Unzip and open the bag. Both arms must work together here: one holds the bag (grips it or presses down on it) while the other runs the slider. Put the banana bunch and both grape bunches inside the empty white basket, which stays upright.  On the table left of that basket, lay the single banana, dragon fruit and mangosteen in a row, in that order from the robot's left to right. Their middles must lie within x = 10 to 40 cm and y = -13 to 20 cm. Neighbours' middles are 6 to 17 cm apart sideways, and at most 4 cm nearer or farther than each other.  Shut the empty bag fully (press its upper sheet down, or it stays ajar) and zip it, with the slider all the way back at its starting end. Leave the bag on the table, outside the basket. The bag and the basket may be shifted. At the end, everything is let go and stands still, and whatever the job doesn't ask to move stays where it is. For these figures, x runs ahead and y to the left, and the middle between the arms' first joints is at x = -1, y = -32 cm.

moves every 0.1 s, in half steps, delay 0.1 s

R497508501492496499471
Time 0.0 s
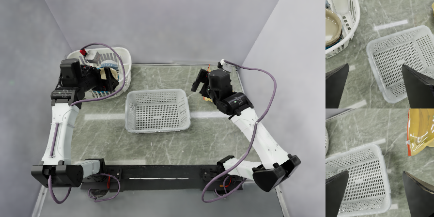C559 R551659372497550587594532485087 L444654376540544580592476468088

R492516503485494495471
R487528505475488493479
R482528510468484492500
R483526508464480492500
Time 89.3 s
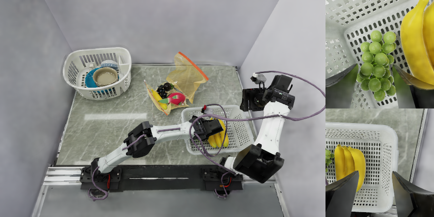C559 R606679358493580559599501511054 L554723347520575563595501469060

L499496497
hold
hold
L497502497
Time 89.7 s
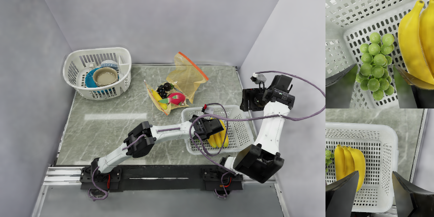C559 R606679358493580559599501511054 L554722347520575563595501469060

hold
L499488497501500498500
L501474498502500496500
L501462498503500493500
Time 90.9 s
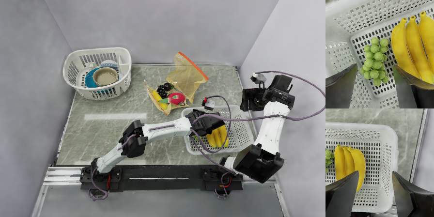C559 R606679358493580559599501511054 L554704348527570566595493470060

L479396517505510485500
L457434533498526490500
L445470550491540496500
L457502542489538500500
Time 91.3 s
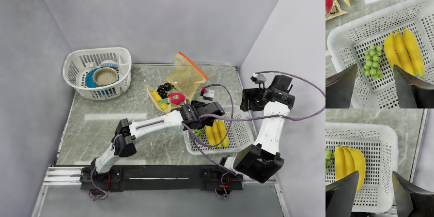C559 R606679358493580559599501511054 L550686350535565567593485466060

L471510544489546495500
L482518536490554493500
L487522518490554493500
L479508532491556491500
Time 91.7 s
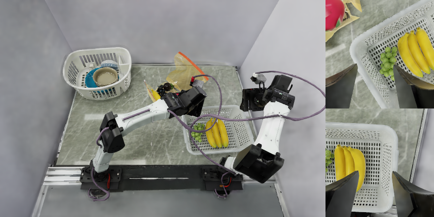C559 R606679358493580559599501511054 L539687361544570556587483453060

L475498541491558487500
L482498529492554488500
L475506530491556487500
L474514528490562489500
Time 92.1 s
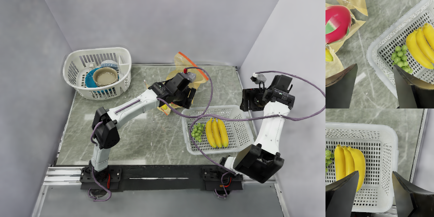C559 R606679358493580559599501511054 L532686370553571547579478443060

L484516515490556489500
L480524524490558489500
L480534530489560491500
L488536526489556491500
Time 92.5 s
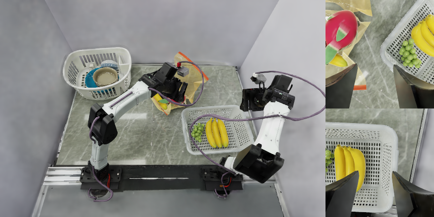C559 R606679358493580559599501511054 L525685378564570532565473429060

L486556531490550493500
L482570529492546494500
L483574534494546493500
L493560525495538491500
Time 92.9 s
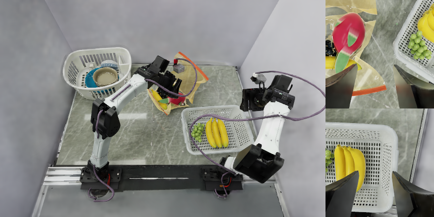C559 R606679358493580559599501511054 L519691386568570520553471420060

L493562530497536492500
L496564529497536492500
L499566532498536490500
L497570527495534491500
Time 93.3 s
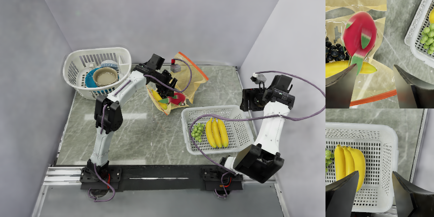C559 R606679358493580559599501511054 L516697393570570514545473415060

L495566520493530490500
L499554513493528490500
L506544507494526489500
L508538501494524489500
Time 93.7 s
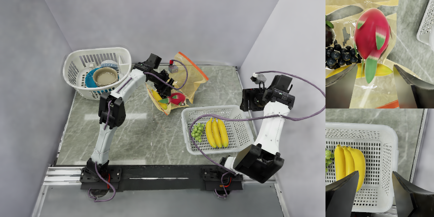C559 R606679358493580559599501511054 L513704398570570510540473412060

L507538499493522490500
L508538497492520490500
L508538497492518490500
L506538496492518490500
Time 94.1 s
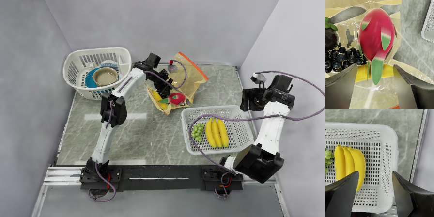C559 R606679358493580559599501511054 L513706401571570508535474410060

L506538496492516490500
L509534495492516490500
L510530492492514490500
L514526489492514490500
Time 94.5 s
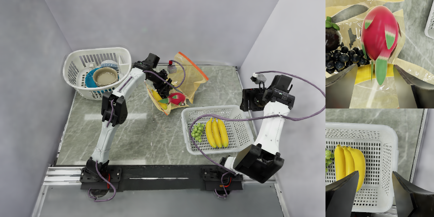C559 R606679358493580559599501511054 L511708402571570506534474409060

L515524487490512489500
L515524487490512489500
L515524487490512489500
L512524488491510491500
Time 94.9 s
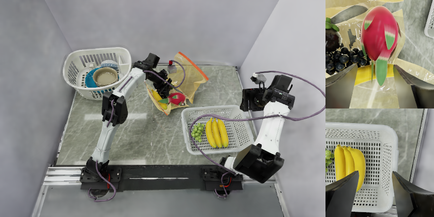C559 R606679358493580559599501511054 L512709402572569504531473409060

L509514491493508492500
L508500493496504494500
L504492495
L503490497
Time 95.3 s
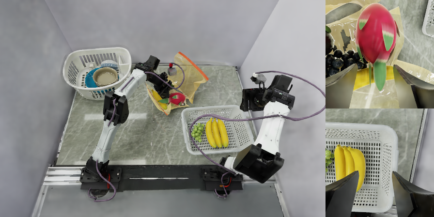C559 R606679358493580559599501511054 L513712400574567499528468409060

L502492501
L499494502
L499494502
L499494502
L499494502
L499494502
L499494502
L499494502
L499494502
L500496500
L500496500
L498496499
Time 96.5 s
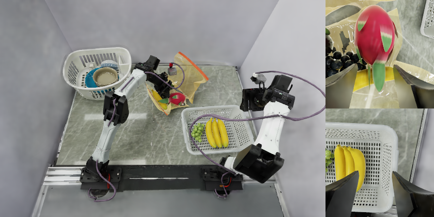C559 R606679358493580559599501511054 L513712400575567499527468409060

L498496499
hold
hold
hold
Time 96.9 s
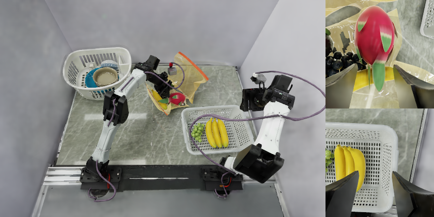C559 R606679358493580559599501511054 L513711400575566499527469409060

hold
hold
L510518498503500499527
L522534499506498496527
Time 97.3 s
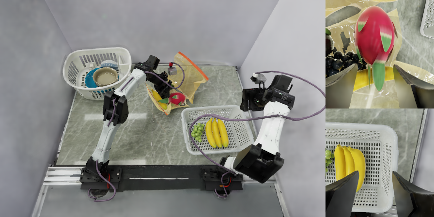C559 R606679358493580559599501511054 L513711400575567499527469409064

L536550499512498492520
L549554509518496489500
L560544512521498488500
L566530519518500489500
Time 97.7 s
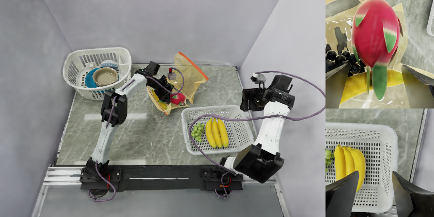C559 R606679358493580559599501511054 L515719399576565504529471409087

L551532512510500493500
L544538509506500496500
L539550507
L535560505
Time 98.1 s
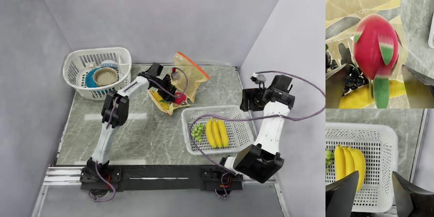C559 R606679358493580559599501511054 L522717401579561508528477407087

L529564500494500504500
L527566499494500504500
L526558501494502504500
L529550504
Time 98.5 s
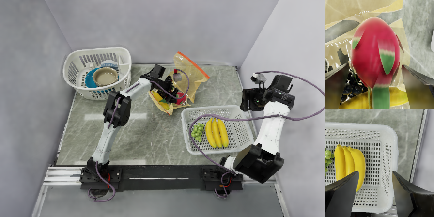C559 R606679358493580559599501511054 L524721401579561508528476407087

L529550504
L530550502
L526546501
L522542499
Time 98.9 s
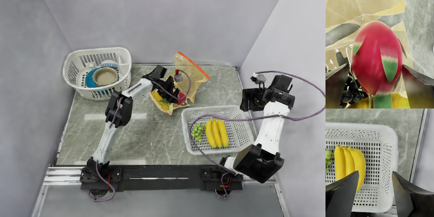C559 R606679358493580559599501511054 L526723402579561508528475407087

L518540499
L516538498
L516538498
L515540500
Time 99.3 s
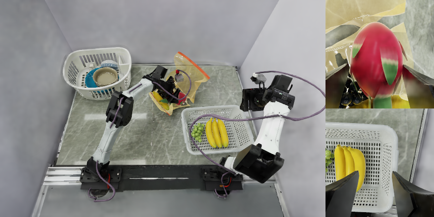C559 R606679358493580559599501511054 L526723402579561508528475407087

L513536499
L507532499
L497526497
L494520495
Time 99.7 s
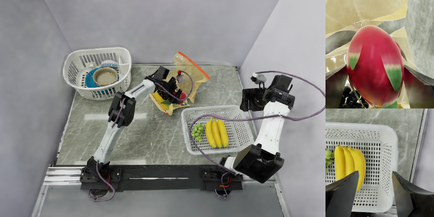C559 R606679358493580559599501511054 L529726402579561507527475407087

L492518494
L492516494
L492514494
L492514494
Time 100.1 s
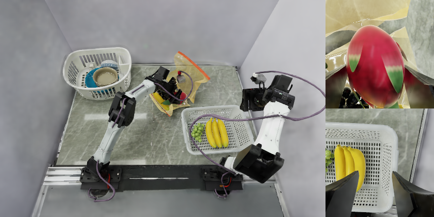C559 R606679358493580559599501511054 L529726402579561507527475407087

L492514494
L494514495
L494514495
L494514495
L493514497
L494514495
L494512495
L494512495
L494512495
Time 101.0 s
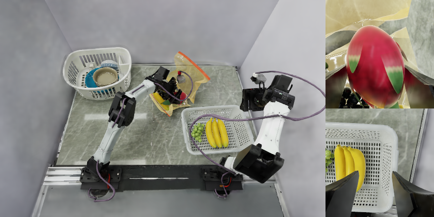C559 R606679358493580559599501511054 L529726402579561507527476407087

L495510496
L495510496
L495508496
L495508496
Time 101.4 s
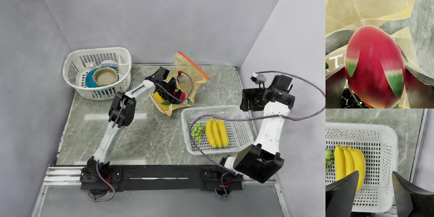C559 R606679358493580559599501511054 L529726402579561507527476407087

L495506496
L497506497
L497506497
L498504495
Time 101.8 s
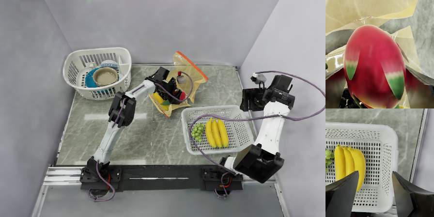C559 R606679358493580559599501511054 L529727402579561507527476407087

L498504495
L497504497
L497504497
L499504497
L500504496
L500504496
L499504497
L497504497
L497504497
L499504497497498501460
L500504496497498501460
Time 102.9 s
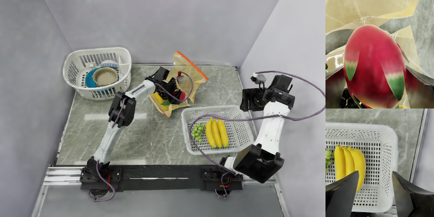C559 R606679358493580559599501511054 L529727402579561507527476407084

L500502496497498501460
L499502497498498499460
L499502497498498499460
L499500497498498499460
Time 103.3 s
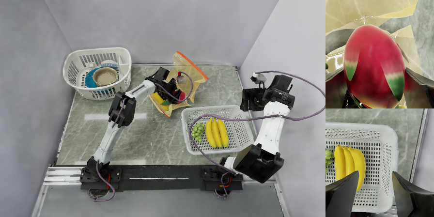C559 R606679358493580559599501511054 L529727402579561508527477407079

L498500495
L498500495
L498500495
L498500495
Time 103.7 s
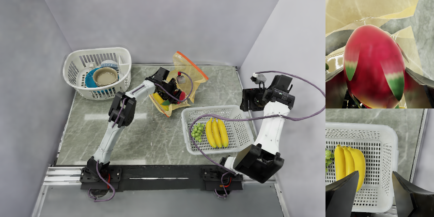C559 R606679358493580559599501511054 L529727402579561508527477407079

L496500494
L496500494
L496500494
L496500494
L496500494
L498500495
L498500495
L498500495
L496500494
L484480493
L472460489501500498490
L465438486
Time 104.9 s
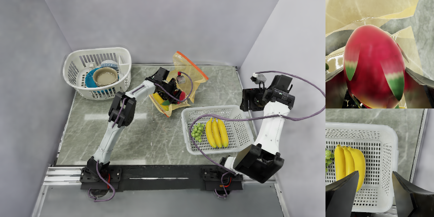C559 R606679358493580559599501511054 L529727402579561508527477407079

L458414485504500495490
L468384499508500493490
L477354507515500487490
L494356517518500484490
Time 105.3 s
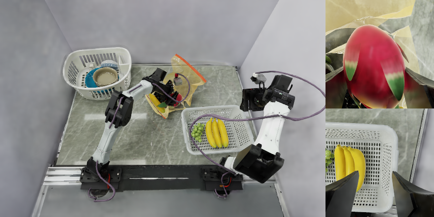C559 R606679358493580559599501511054 L521727396575566503529471409079

L506358525524500480490
L517362534528502477490
L522364539531502475490
L524364539531502475490
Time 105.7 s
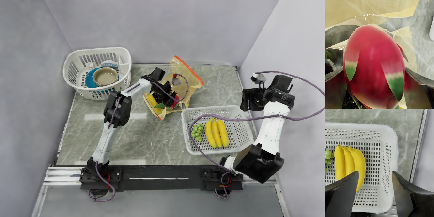C559 R606679358493580559599501511054 L519727395573568501530468410079

L524364539531502475490
L522342539532502473490
L521352536531502475490
L516350523526502477490
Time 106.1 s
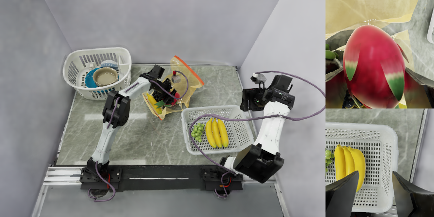C559 R606679358493580559599501511054 L520716399576564506530474408079

L509366509519504482490
L506374501513504486490
L503396497510504487490
R482498505498498504500 L493394486510502487490
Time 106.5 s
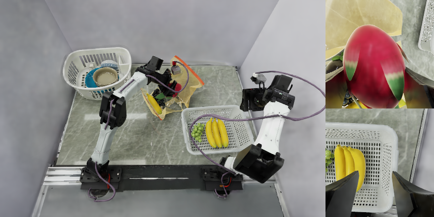C559 R606679358493580559599501511054 L520703400579561510529478407079

R465496510497494507500 L481392474508498486490
R450496514496492509500 L475384467508496486490
R433492518492490514500 L462406452507492485490
R424488518491488516500 L453436439505486485490
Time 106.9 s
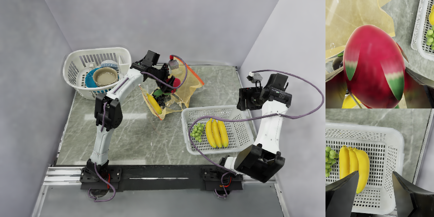C559 R600679360487581558599504516054 L516688397581557514530481407079

R414486520489488519500 L445466431500482485490
R433490512491492516500 L466472458505486485490
R430492510490494517500 L470466475510484483490
R424490512489492519500 L466470478512480483490
